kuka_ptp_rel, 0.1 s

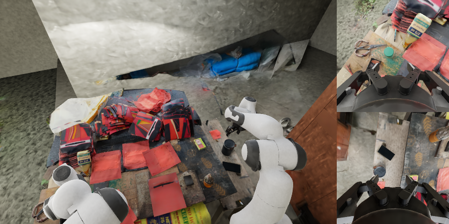R joints -11 18 -13 -107 10 122 100, 572 -500 209, -1 9 -100, -12 99 9, 85. L joints 21 -1 13 -145 1 167 -47, 455 584 191, 31 21 -93, 57 -82 0, 85. Camera -100 149 1194, 71 -17 -69, -23 -97 0

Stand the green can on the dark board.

R: GRIP(85.0)
L: PTP_REL {A1 0.63, A2 0.97, A3 -0.41, A4 0.48, A5 -1.39, A6 0.47, A7 1.54}
L: GRIP(84.9)
